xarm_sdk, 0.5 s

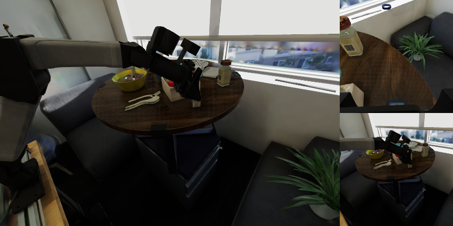R 560 -282 46, 67 -50 -55, -60 -80 0, 47. Camera 206 -526 299, 53 60 -60, 68 -72 -11
arm.set_servo_cartesian([560.5, -281.9, 46.0, -180.0, -56.5, -36.5])
arm.set_gripper_position(543)

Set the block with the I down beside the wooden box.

arm.set_servo_cartesian([559.5, -281.6, 60.9, -180.2, -56.5, -36.4])
arm.set_gripper_position(0)
